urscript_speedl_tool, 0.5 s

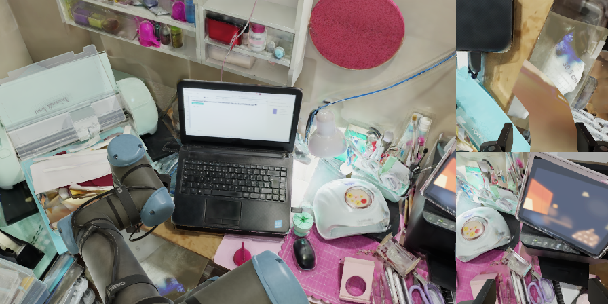R 526 752 492, 11 88 45, 96 1 -26, 87. L -238 1021 614, -6 100 5, -3 5 -100, 63. Camera 1174, 0 77 64, 100 0 0

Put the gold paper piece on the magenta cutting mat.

speedl(in_tool([0.000, 0.000, 0.000, 0.00, 0.00, 0.00]), a=5) # right
rq_move(1) # right
speedl(in_tool([0.269, 0.084, 0.001, -0.05, 0.02, -0.61]), a=5) # left
rq_move(188) # left
